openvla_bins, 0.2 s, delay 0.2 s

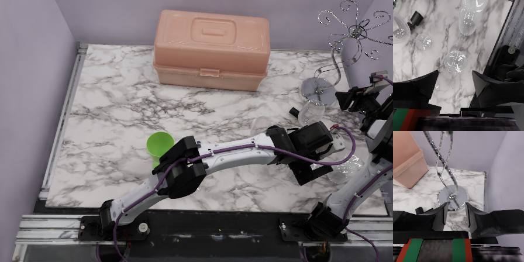R 534 -140 1043, -25 -75 60, 97 -19 17, 44. L 322 98 895, 62 19 77, 31 84 -45, 91. Camera 936, 3 -49 -87

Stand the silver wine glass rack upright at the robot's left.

128 127 128 129 128 128 122 92 123 107 133 122 132 255
